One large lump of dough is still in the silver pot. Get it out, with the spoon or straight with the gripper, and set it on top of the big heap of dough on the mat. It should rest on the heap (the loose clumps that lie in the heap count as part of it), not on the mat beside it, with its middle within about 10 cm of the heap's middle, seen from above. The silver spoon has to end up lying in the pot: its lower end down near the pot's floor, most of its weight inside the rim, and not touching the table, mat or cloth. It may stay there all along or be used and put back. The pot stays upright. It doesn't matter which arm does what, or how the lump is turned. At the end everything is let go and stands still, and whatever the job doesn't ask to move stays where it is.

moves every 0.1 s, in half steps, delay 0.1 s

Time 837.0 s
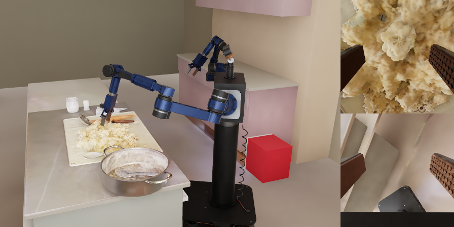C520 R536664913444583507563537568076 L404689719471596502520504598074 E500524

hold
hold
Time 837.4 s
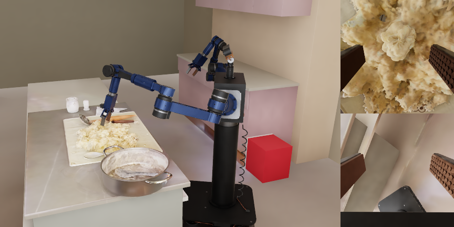C520 R536664913444583507563537568076 L404689719471596502520504598074 E500524

hold
hold
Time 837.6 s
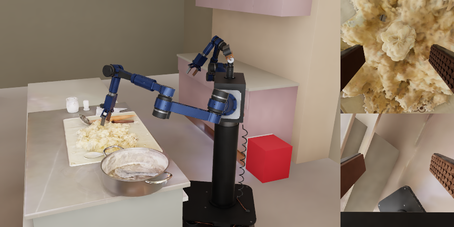C520 R536664913444583507563537568076 L404689719471596502520504598074 E500524

hold
hold
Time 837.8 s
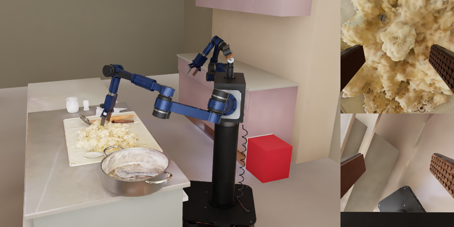C520 R536664913444583507563537568076 L404689719471596502520504598074 E500524

done
